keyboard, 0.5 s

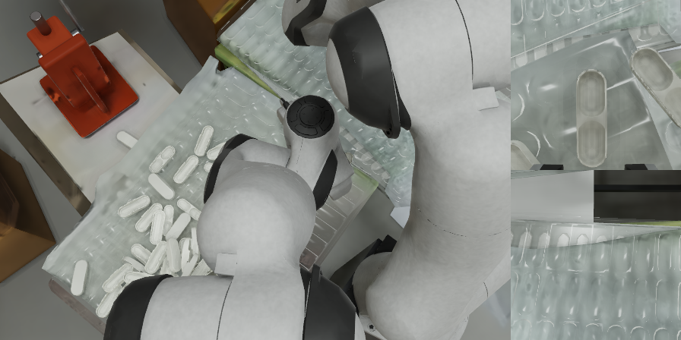R 184 931 573, 0 100 -1, -72 1 69, 31. L 114 958 331, 12 99 12, 52 4 -85, 32. Camera 1088, 0 95 30, 100 0 0

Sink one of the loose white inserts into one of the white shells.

R> z2 L> d7 f22 w6 q1 x18
